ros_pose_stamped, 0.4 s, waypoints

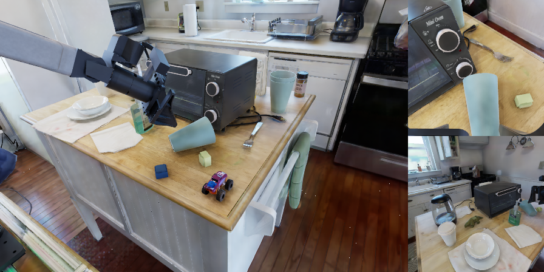R 448 -156 116, 68 -44 -59, -64 -75 -18, 74. Camera 7 -555 423, 70 46 -54, 52 -85 -5
pose: {position: {x: 0.4478, y: -0.1555, z: 0.1161}, orientation: {x: 0.820, y: -0.347, z: 0.447, w: 0.082}}
gripper: {position: 0.0740}

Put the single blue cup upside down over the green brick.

pose: {position: {x: 0.4340, y: -0.1571, z: 0.1116}, orientation: {x: 0.824, y: -0.285, z: 0.464, w: 0.157}}
gripper: {position: 0.0739}
